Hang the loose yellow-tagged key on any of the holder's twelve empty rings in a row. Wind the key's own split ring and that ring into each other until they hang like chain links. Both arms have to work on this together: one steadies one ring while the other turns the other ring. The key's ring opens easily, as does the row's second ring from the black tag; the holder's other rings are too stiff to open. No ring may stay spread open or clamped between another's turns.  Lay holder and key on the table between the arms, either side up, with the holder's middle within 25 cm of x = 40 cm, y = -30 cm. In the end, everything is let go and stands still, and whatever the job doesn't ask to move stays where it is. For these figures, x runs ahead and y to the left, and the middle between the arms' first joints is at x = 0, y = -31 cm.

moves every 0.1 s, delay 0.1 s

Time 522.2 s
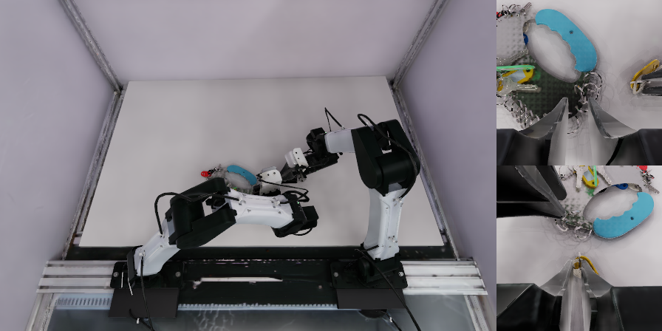C560 R515703350407523471466481592003 L499702341465538585593510534016

L503511508499500504500
L502511507499500504500
L502512506499500504500
L502512506499500504500
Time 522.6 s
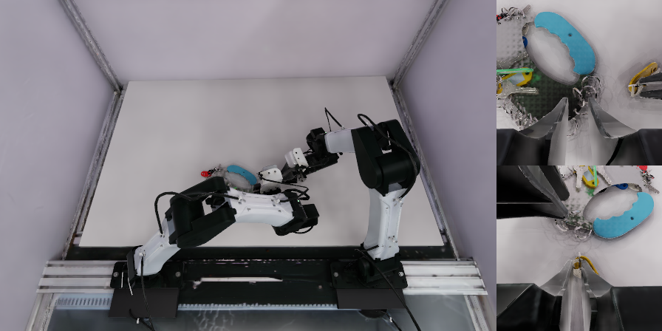C560 R515703350407523471466481592003 L500701342464538585593511534016

L502512506499500504500
L501511505499500503500
L500506503
L502501502
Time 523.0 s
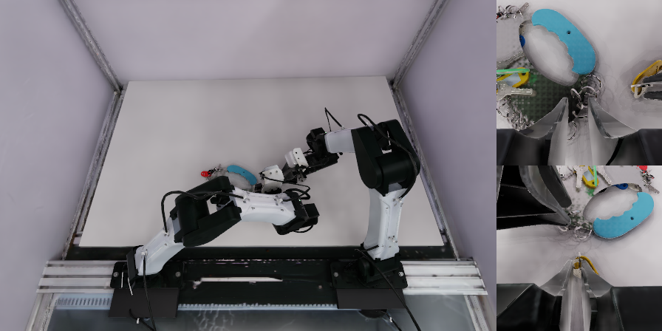C560 R515703350407523471466481592003 L500704343463538585593515534016

L503499501
L503499500
L502498500
L501498500
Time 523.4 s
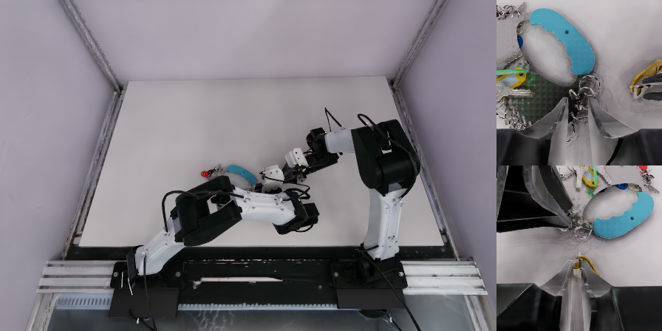C560 R515703350407523471466481592003 L500705343463538585593515534016

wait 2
L500498500501499501493
L500498500500498502493
L499498500500497503494
L495501499499496505500
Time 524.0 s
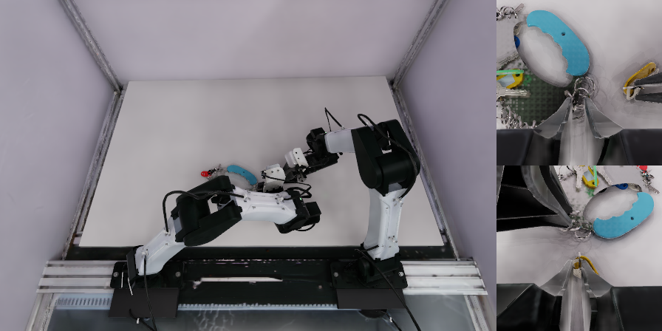C560 R515703350407523471466481592003 L502704344463538585593513535008

L492504498498497507500
L491504497498498507500
L491503497497500507494
L492503497497501507494
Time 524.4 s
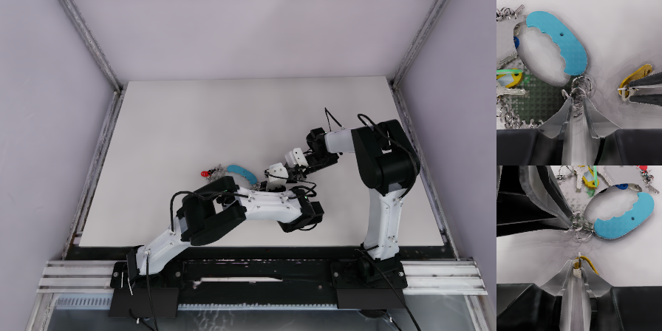C560 R515703350407523471466481592003 L502704344461537584592515536002

L493503497497502507500
L494503498497503507500
L494503498497502507500
L494504498498502505500
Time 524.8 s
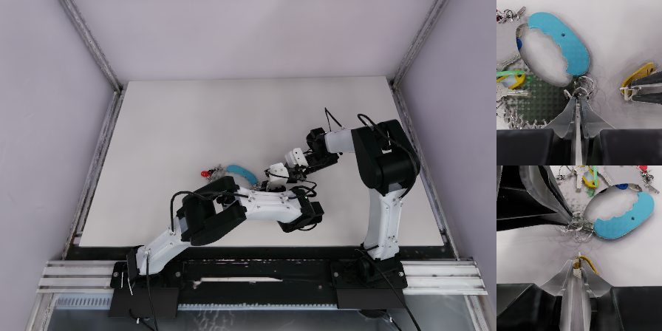C560 R515703350407523471466481592003 L502704344461538584592518535000

L494503498499501504500
L494504498499501504500
L494503498499500503500
L494503498499500503500
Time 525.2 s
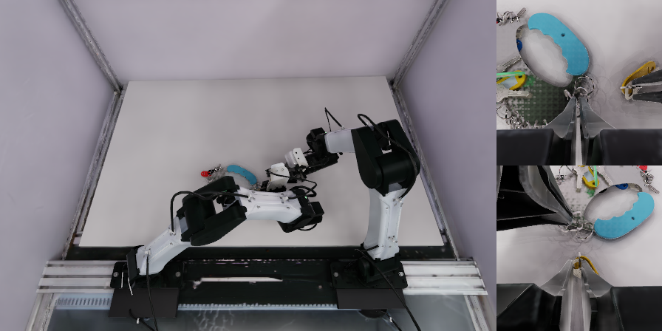C560 R515703350407523471466481592003 L502704344461537584592520534000

L495503498
L496503498
L498501499
hold
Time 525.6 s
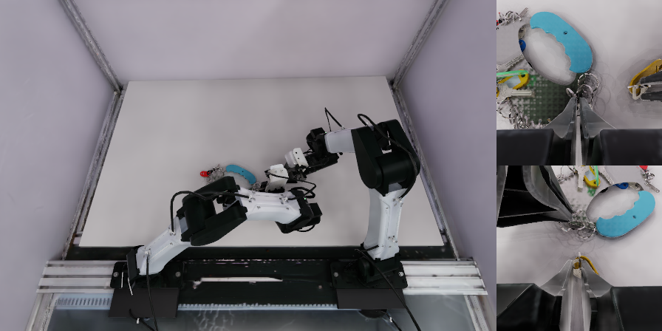C560 R515703350407523471466481592003 L500704343460537584592522533000

hold
L499500500500499498514
L497500501501498496509
L497500501502497494514
L498499501503496492500
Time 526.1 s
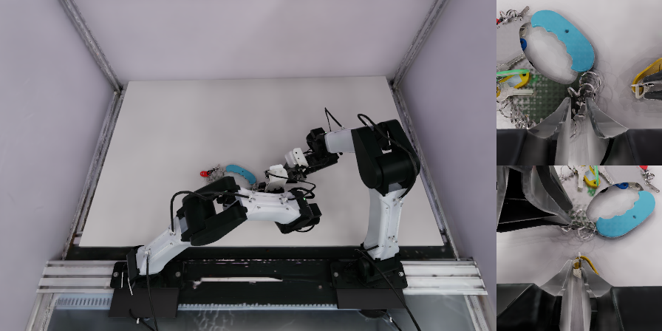C560 R515703350407523471466481592003 L499705343460537584591523533011

L499498502504496490500
L500498503504497489500
L500498503503498489500
L501498505502498489500
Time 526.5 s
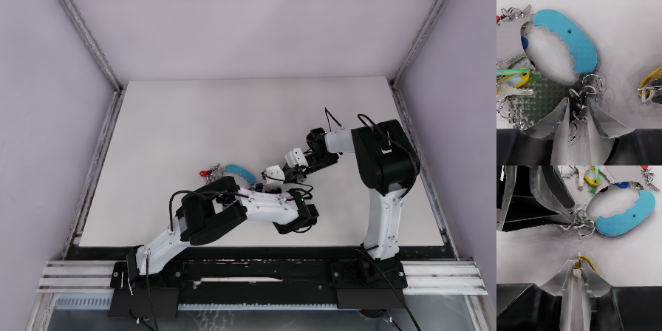C560 R515703350407523471466481592003 L498705343460536584591520536014

L502498505502498491500
L502498506501499492500
L503497505501499494500
L504496504501500494500
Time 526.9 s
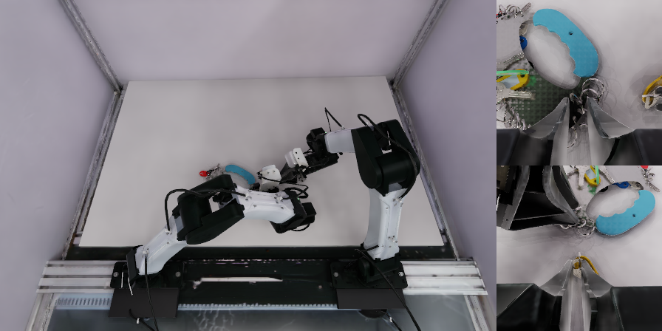C560 R515703350407523471466481592003 L497706344460536584592515537014

L504496503500500495500
L504495503500500495500
L505495502501500495500
L505495502501499495500
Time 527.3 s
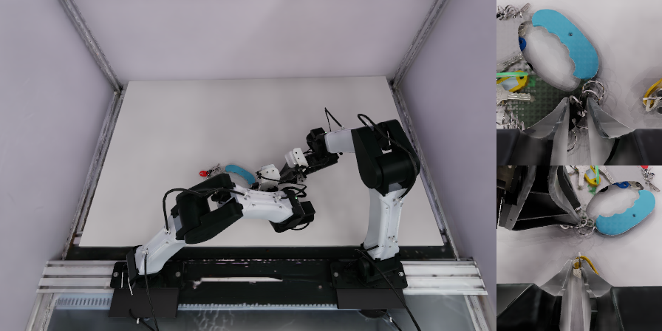C560 R515703350407523471466481592003 L497706345460537584592515537014

L505495502501499495500
L504495501501500495500
L504495501501500496500
L503496501
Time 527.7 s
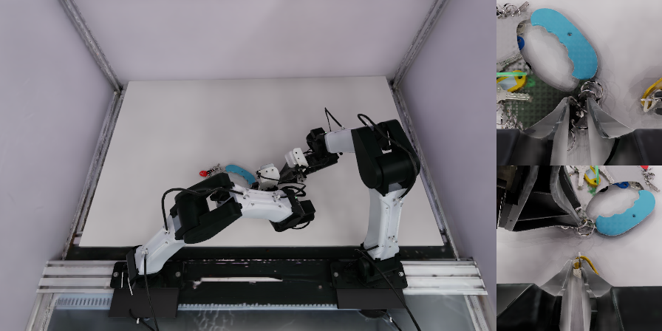C560 R515703350407523471466481592003 L498706345461538584592512537014

L502497501
hold
hold
L500499501500499502495
L500499501500498503495
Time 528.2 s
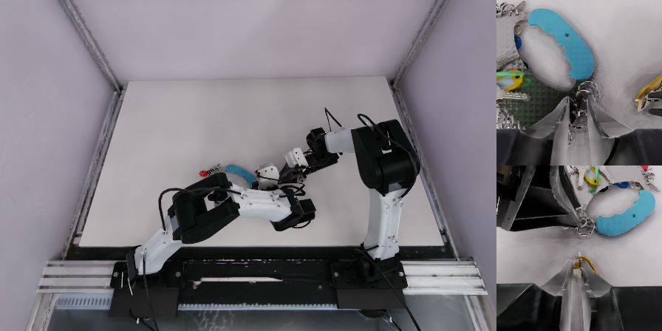C560 R515703350407523471466481592003 L498706345462538584592510537014

L500499501499497505494
L499502500498496507500
L495508499497498510500
L493511498496500511500
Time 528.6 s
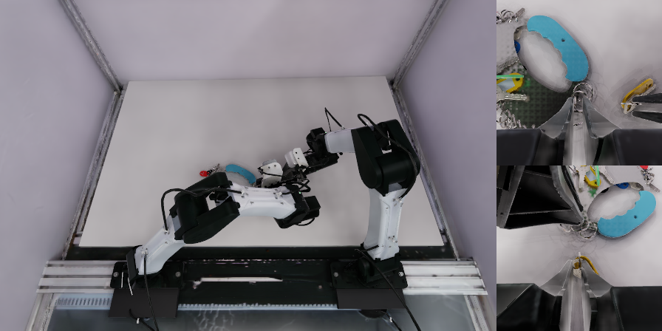C560 R515703350407523471466481592003 L501702346460538584592510539005

L492511498496501511495
L493511498496502510495
L495511498496503510500
L495511499496504510500
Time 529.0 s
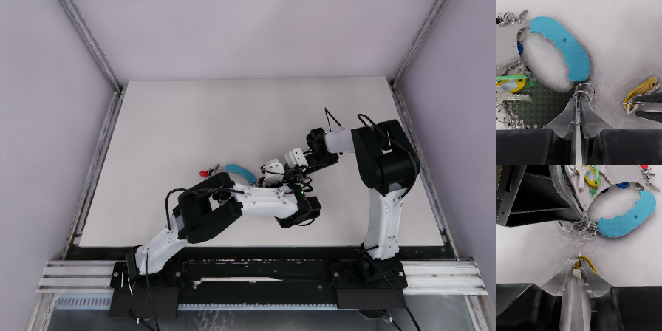C560 R515703350407523471466481592003 L500702346459538583591515538000

L496511499497503508500
L496512499498502507500
L496512499498501505500
L496511499499501505500
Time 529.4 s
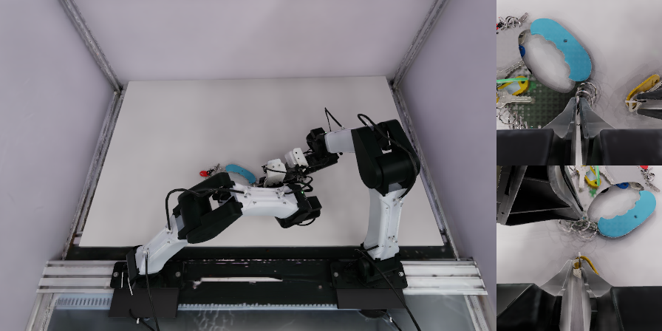C560 R515703350407523471466481592003 L500702346460538583592519536000

L496511499499501505500
L496511499499500504500
L496511499499500504500
L496511499499500503500
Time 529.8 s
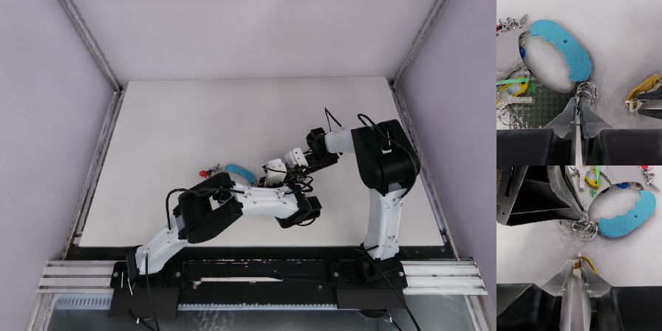C560 R515703350407523471466481592003 L500702346460536584591520535000

L497510498
L497510497497499501500
L497510497497499501500
L497510496497499500500
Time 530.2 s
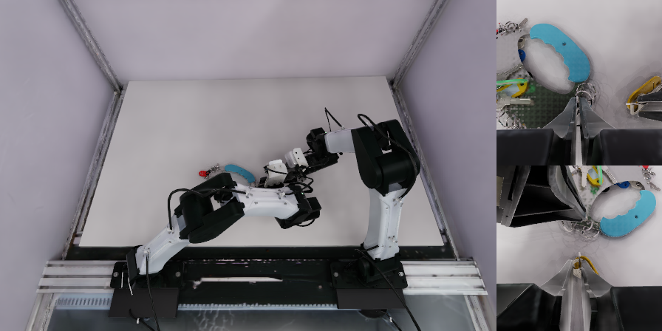C560 R515703350407523471466481592003 L500702347460534585591521535000

L497509496497499500500
L497509496497499500500
L497510496496499500500
L497508496496499500514
L497506496497499500506
L497506496497499500507
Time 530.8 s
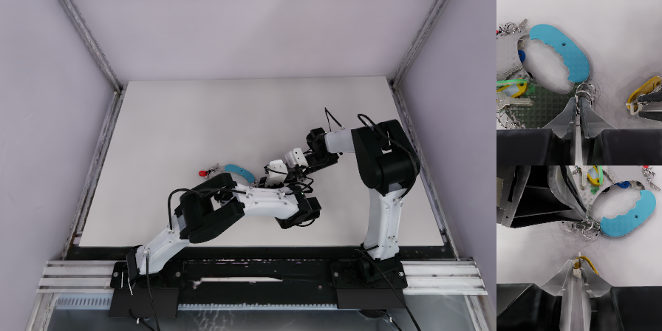C560 R515703350407523471466481592003 L500703347460535585591522534005

L498503497
L500499499
L501499500
hold
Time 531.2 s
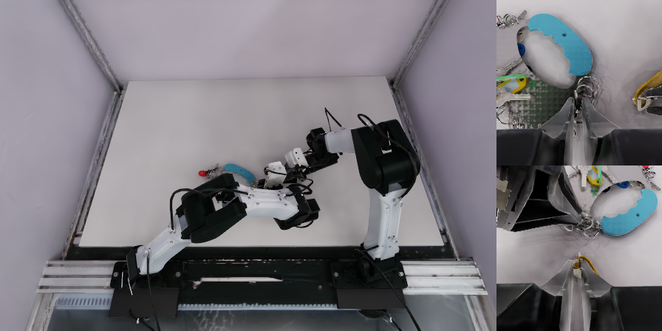C560 R515703350407523471466481592003 L499705346459537584591524534005

L501499500
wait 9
L499499500
L499498499
L499498499
L500497500
L500497501
L500497501
L501497500
L501497500500500499495
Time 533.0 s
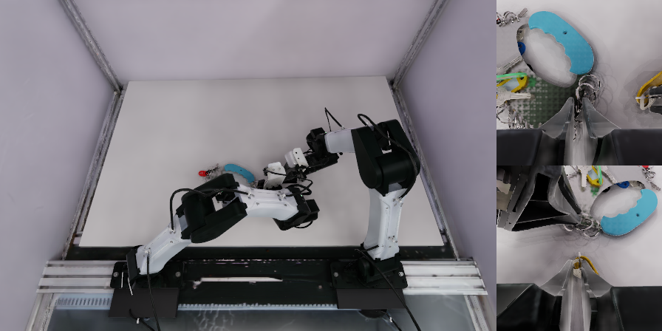C560 R515703350407523471466481592003 L498706346459537583591524534005

L501497500500500499495
L501497500
L501497500
L501497500
L501497500
L500497500
L500497500
L500497500
L500497500
L501498500
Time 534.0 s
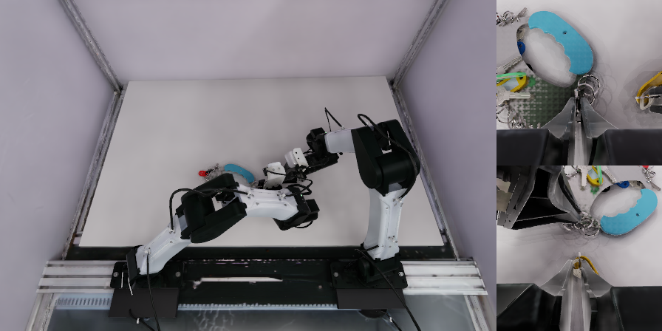C560 R515703350407523471466481592003 L498706345459537583591524534002

hold
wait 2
L500499502501503500499
L501499502501506500499
L502499503501510500499
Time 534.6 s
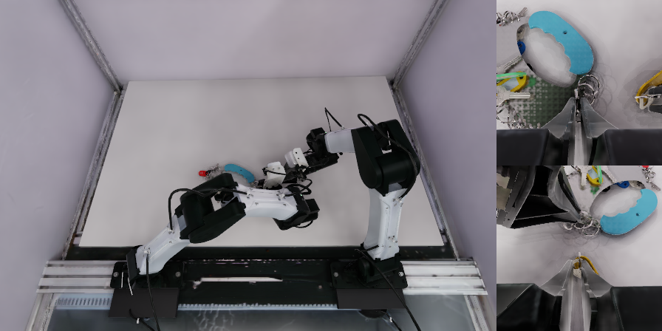C560 R515703350407523471466481592003 L498705345460538583591524533002

L506498505501512500499
L509498507501514499499
L511498508502515499499
L512499508502517499499
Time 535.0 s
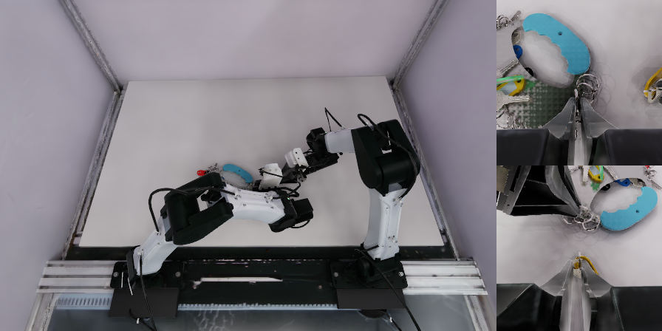C560 R515703350407523471466481592003 L497705345468539586594524524002

L513498509502517499499
L515498509502518499499
L516497510502518499499
L516496510503519498499
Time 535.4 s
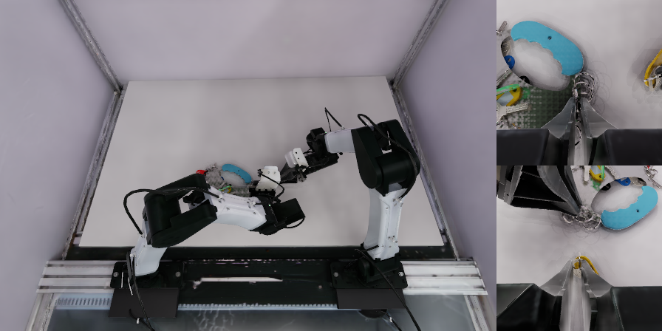C560 R515703350407523471466481592003 L496706345482540590596525509002

L517496510502520498499
L517496510502521497499
L518496510502521497499
L518496509502522497499
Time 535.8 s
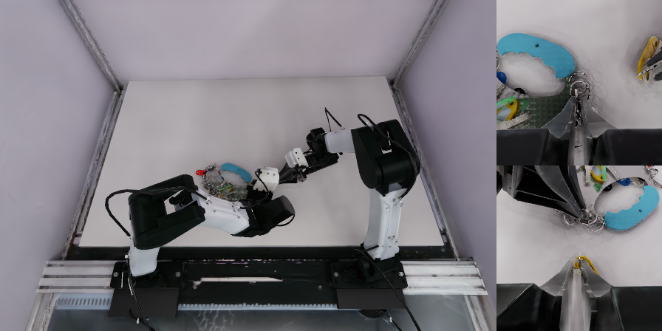C560 R515703350407523471466481592003 L497706347499540591596525490002

L518496508502523497499
L518496507502523497499
L518496506502524497499
L518496506501524496499
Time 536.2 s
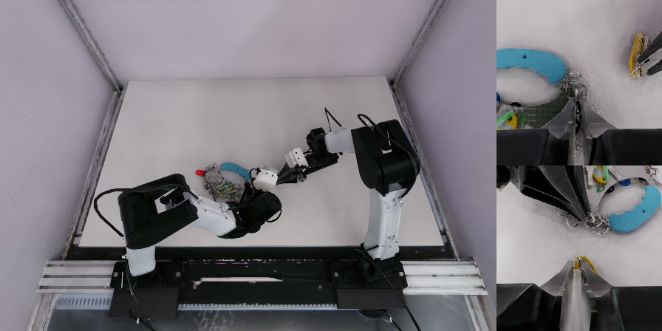C560 R515703350407523471466481592003 L497706349514541590593525475002

L518496505501525496499
L518497504501525496499
L518497503501525496499
L518497502501525496499
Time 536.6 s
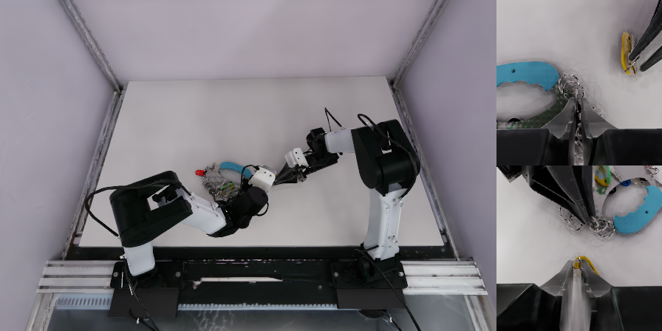C560 R515703350407523471466481592003 L498706351530542586587524457002

L517497501501526496499
L517497500501526496499
L517497498502526496499
L516498498502525496499
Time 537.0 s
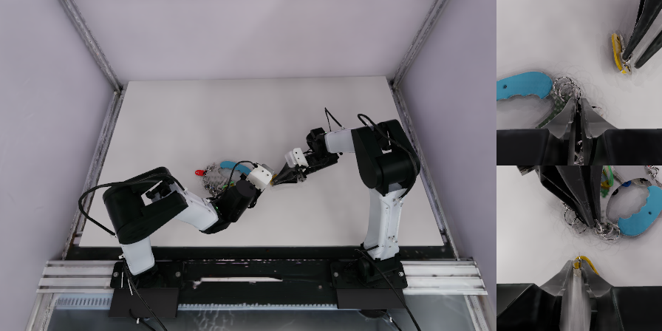C560 R515703350407523471466481592003 L499706353548543577577522440002

L516498496501525496499
L516498496501525497499
L515498495501525497499
L515499494501524497499
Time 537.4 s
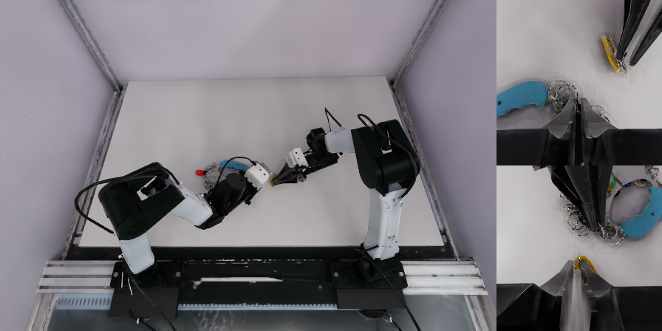C560 R515703350407523471466481592003 L500706354559543569567521429002

L514499493501523497499
L514499493501522497499
L513499493501522497499
L513499493501521497499
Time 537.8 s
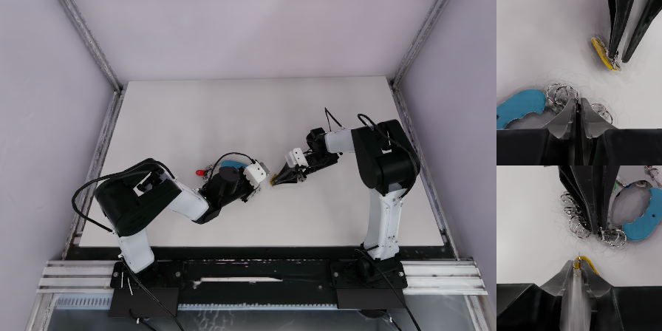C560 R515703350407523471466481592003 L501706354569543558556520419002

L513499493501520497499
L513499494501516497499
L513499494501512497499
L513499495501509497499
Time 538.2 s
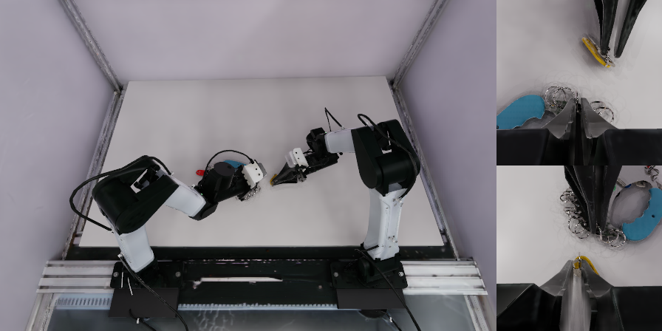C560 R515703350407523471466481592003 L501706354576542550546519413002

L512499497501507497499
L511499498501507497499
L510499499501505498499
L508499500501503498499
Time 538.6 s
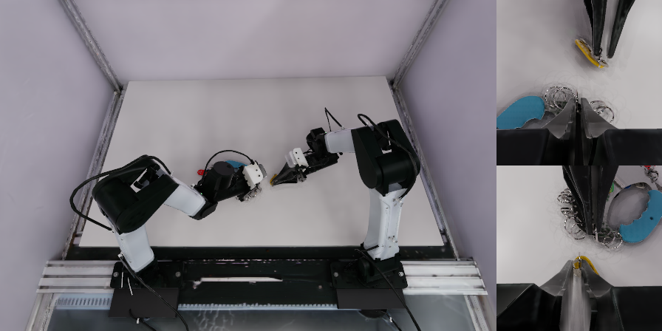C560 R515703350407523471466481592003 L503706353578542546542519411002

L506499501
L503499501
hold
hold
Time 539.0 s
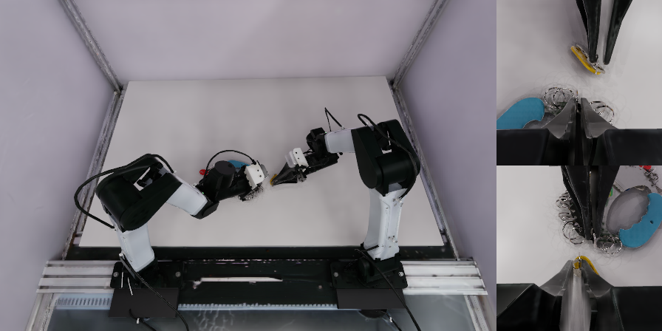C560 R515703350407523471466481592003 L504706353580541544540519410002

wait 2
R500501502503500495498
R500500504506501490498
R501501506507499487498
R501499507507498487498
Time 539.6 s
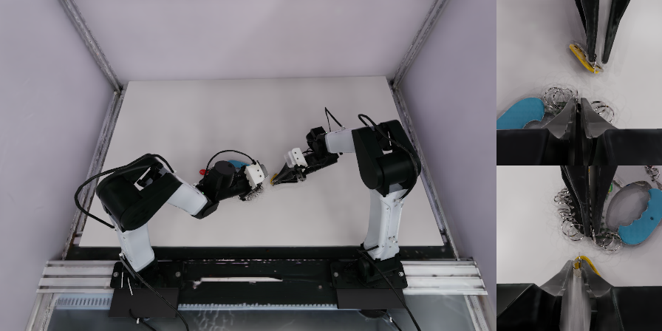C560 R515703351408528472466480592003 L504706353580541544540519410002

R500502509505497489498
R500503511504497490498
R499504510503498492498
R498507507501499493498
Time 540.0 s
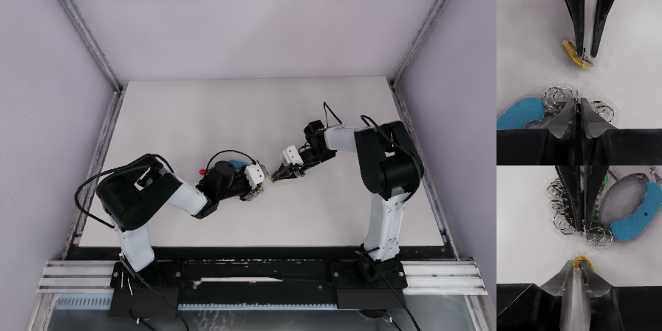C560 R515702354411537472462478590003 L504706353580541544540519410002

R497509503500499493498
R495509502500500494498
R493508502500500495498
R493508502500501496498
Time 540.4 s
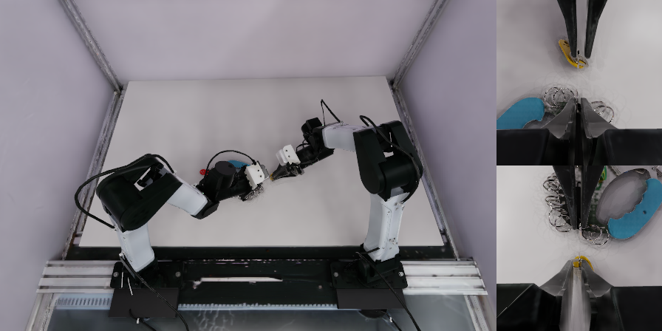C560 R514703355414542472460478589003 L504706353580541544540519410002

R493506501
R494506500
R495506499
R497505497
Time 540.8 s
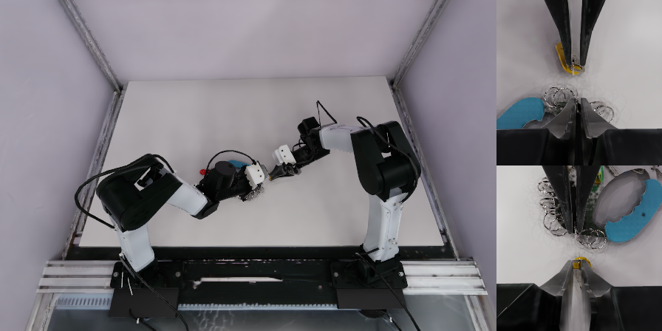C560 R512703355414543472461478589003 L504706353580541545540519410002

R497505497
R498504497
R498503497
R498503497
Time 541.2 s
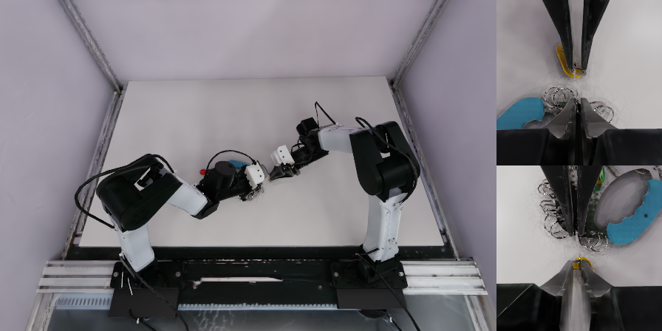C560 R512704355414543472461480590003 L504706353580541545541519411002

R499503497
R499503498
R499503498
R499502498
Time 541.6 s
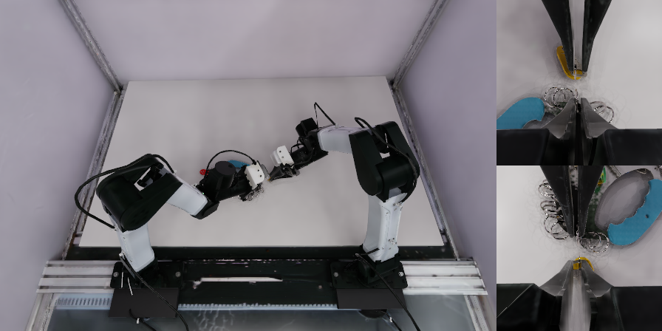C560 R512704355414543472461480590003 L504706353580541545541519411002

hold
hold
hold
hold
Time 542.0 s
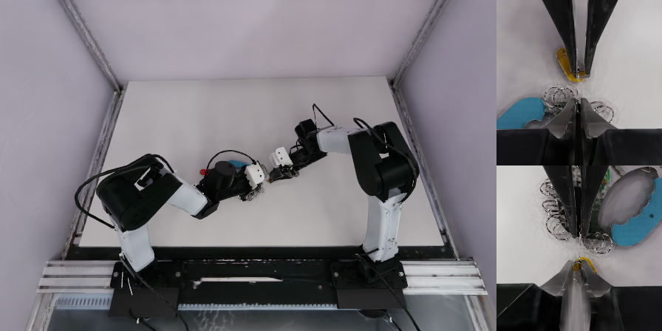C560 R511705354415544472461481590003 L504706353580541545541519411002

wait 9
R499500500
R498500500
R497500500
R497500500
R498500500
